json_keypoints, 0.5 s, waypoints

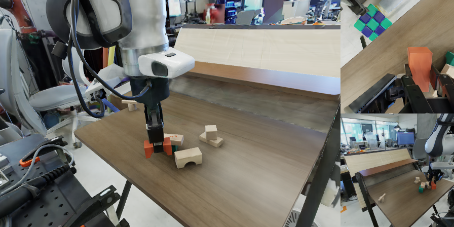R 502 -73 69, 0 1 -100, 57 82 1, 30. Camera 288 -391 334, 56 69 -45, 74 -66 -9
{"arm": {"points": [501.7, -74.5, 189.2, 487.5, -93.8, 69.0, 515.7, -52.6, 69.4]}}

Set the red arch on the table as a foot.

{"arm": {"points": [498.6, -78.2, 162.2, 493.7, -86.9, 42.1, 503.9, -69.0, 42.2]}}
